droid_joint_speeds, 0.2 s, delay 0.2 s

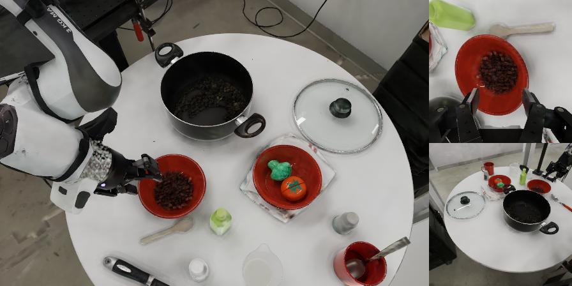R joints -57 58 29 -99 -2 150 -9, 599 -261 104, 21 35 -91, -43 -81 -41, 63. Camera 878 -336 774, -32 34 -89, 74 68 -1

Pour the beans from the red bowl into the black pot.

[-0.10, 0.05, 0.02, 0.08, 0.03, -0.12, -0.13, 0.28]
